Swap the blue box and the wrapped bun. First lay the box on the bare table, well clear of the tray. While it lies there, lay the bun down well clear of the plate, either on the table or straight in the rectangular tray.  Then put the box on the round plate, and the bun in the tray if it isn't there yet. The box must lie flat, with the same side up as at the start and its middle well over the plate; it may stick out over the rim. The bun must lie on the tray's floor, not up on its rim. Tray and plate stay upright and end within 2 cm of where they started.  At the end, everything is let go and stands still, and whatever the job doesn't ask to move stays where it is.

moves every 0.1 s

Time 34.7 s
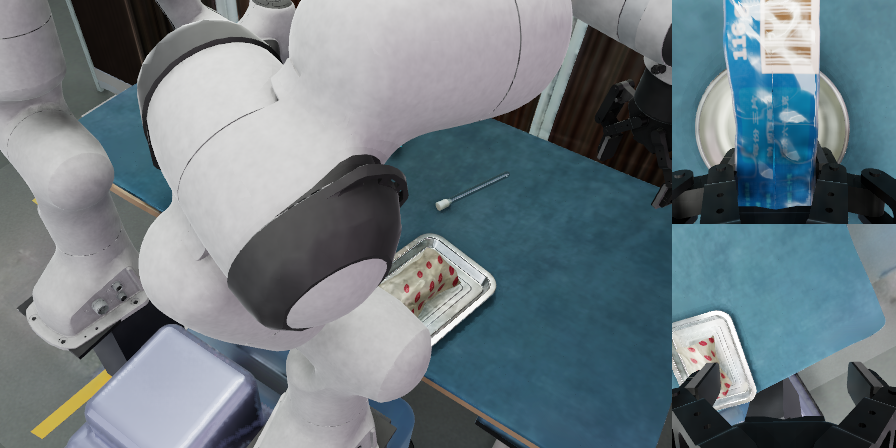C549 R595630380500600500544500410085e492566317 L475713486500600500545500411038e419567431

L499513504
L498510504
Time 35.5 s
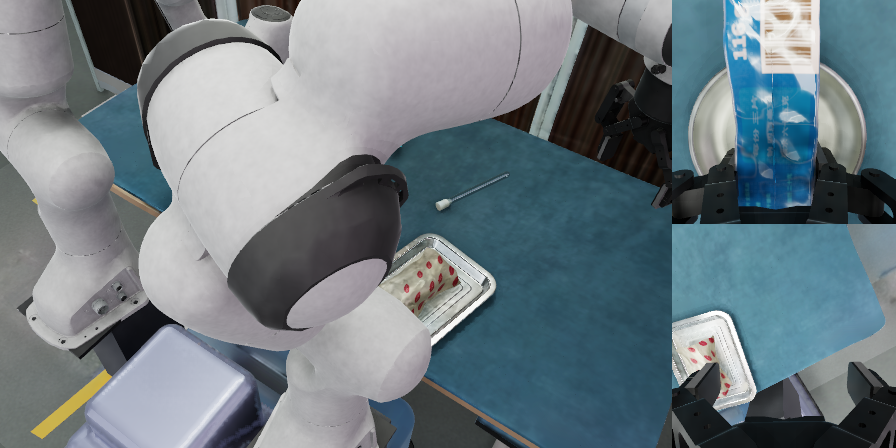C549 R595630380500600500544500410085e492566317 L475719487500600500545500411037e423569435

L501503501
hold
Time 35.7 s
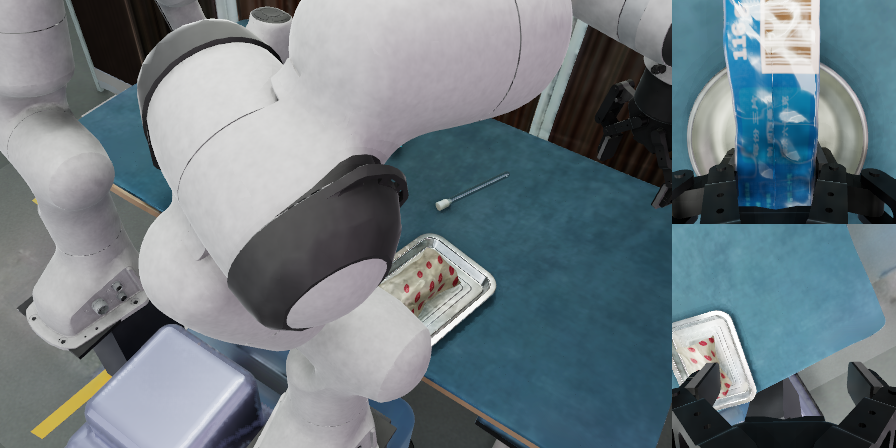C549 R595630380500600500544500410085e492566317 L475720487500600500545500411037e423569436

hold
hold
L500500501500501500540
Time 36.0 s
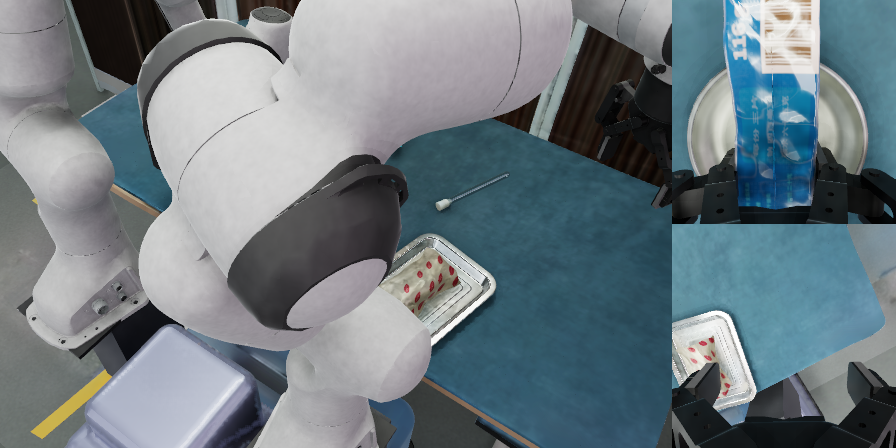C549 R595630380500600500544500410085e492566317 L475719487500600500545500411037e423569436

L500500501500501500540
L500500501500500500540
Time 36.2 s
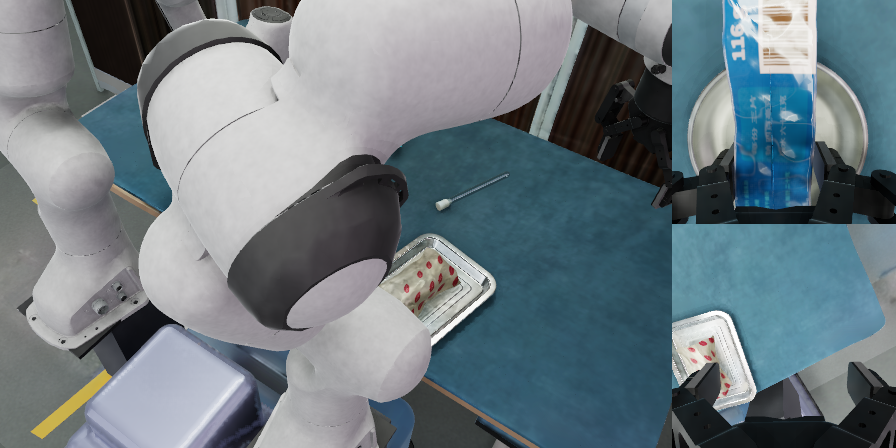C549 R595630380500600500544500410085e492566317 L475719488500600500544500410051e423569436

L500500500500500500539
L499488500500500500529
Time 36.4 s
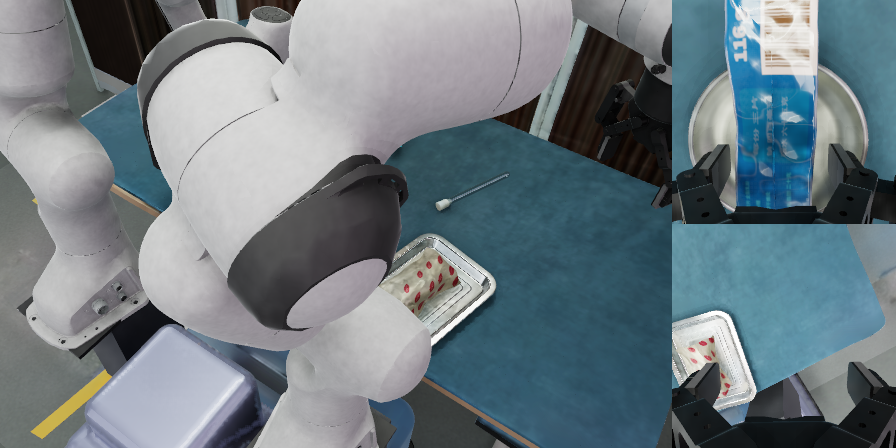C549 R595630380500600500544500410085e492566317 L475719488500600500545500410069e422569435

L499477500500500500520
L499459500500500501511
